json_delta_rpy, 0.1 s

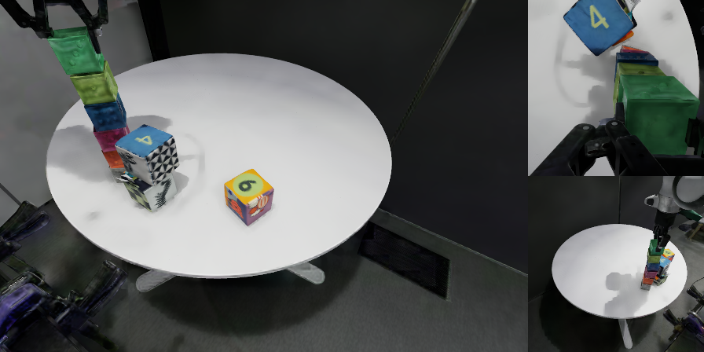R 483 43 301, -1 0 -100, -80 61 1, 48. Camera 247 -426 493, 61 29 -74, 50 -87 7

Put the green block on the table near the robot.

{"arm": {"position": {"x": -7.0, "y": -15.2, "z": 2.7}, "grip": 0.09}}
